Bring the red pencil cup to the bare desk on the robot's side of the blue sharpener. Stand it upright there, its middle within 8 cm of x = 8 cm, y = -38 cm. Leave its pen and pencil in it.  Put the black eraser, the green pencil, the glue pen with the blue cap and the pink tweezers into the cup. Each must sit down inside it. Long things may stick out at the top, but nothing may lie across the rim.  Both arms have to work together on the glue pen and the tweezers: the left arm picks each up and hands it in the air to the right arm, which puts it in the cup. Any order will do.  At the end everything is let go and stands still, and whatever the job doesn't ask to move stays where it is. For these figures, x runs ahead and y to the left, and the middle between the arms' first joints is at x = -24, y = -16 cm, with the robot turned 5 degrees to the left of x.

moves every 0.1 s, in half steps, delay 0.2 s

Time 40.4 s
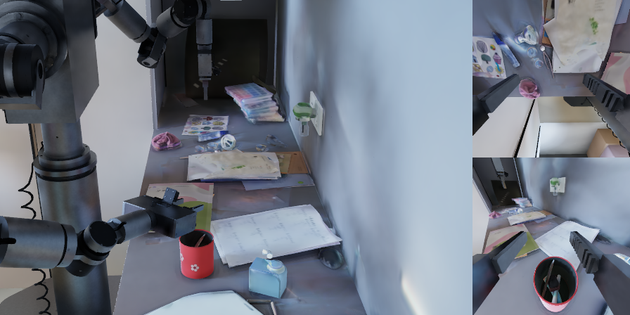C524 R471658543550525583585502448050e380625448 L470648715501600499506499400078e426603751

hold
hold
hold
hold
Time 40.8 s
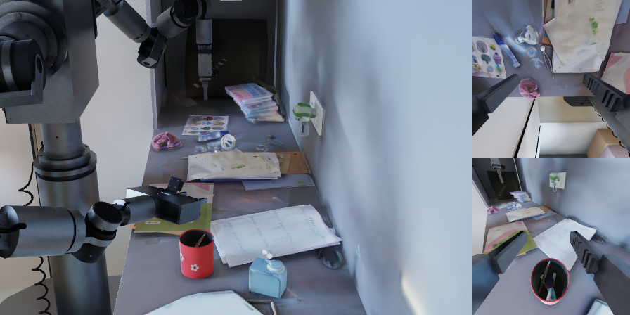C524 R472655542550529582586500448050e387619441 L470648715501600499506499400078e425604751

L506516508498494500500e492508502
L520562537492476502500e467530508
L525616584488458501500e437552512
L508652633494450502500e417560515
L476666671504448502500e411554515
L451642665510458505500e419542511
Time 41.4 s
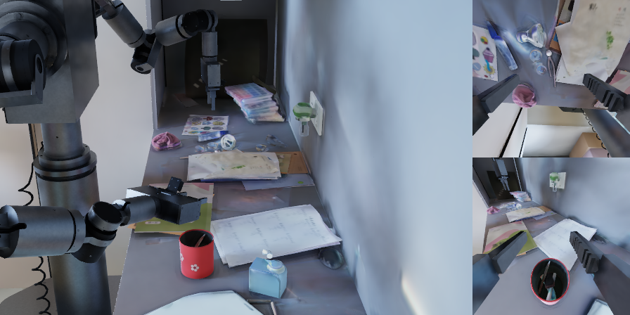C524 R472655542550529582586500448050e387619441 L474665728502600494527494404078e417611753

L449592615510474505500e448524507
L477534545504490502500e478508503
L496506508
hold
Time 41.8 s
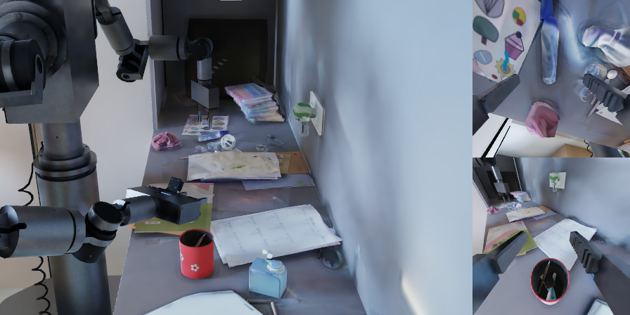C524 R472655542550529582586500448050e387619441 L466690756500600499551499414078e403618755

hold
hold
L496512498500502500465
L494524498500504500465
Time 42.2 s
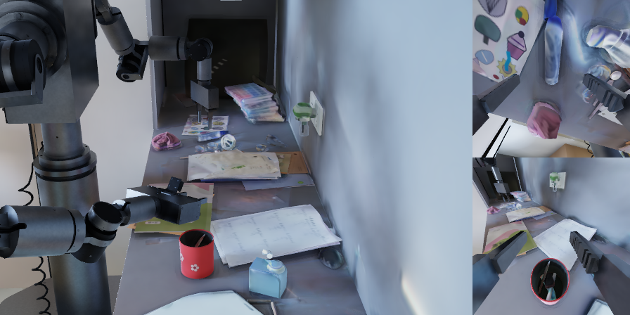C524 R472655542550529582586500448050e387619441 L466690756500600499551499414078e403619755

L492528498500504500485
L494526496500504500500
L494522496502504500500
L496522498
